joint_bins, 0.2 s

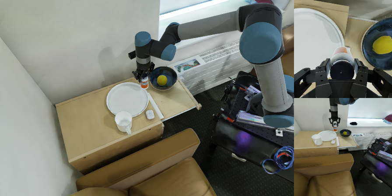R joints -174 -54 84 -120 -90 33, 670 203 179, 0 -1 -100, -45 -89 1, 48. Camera 306 805 1042, 27 -47 -84, -87 -49 0

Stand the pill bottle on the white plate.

132 143 103 137 128 132 23
